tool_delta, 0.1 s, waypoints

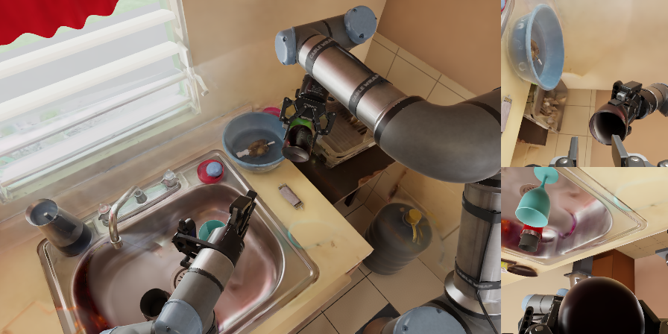R 125 648 532, -30 52 -80, 95 15 -27, 70. L 0 649 360, 39 21 89, 7 -98 20, 34. Camera 1050, 0 82 57, 100 0 0

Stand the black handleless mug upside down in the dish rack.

R576552423488537475459 L543446415536508490499
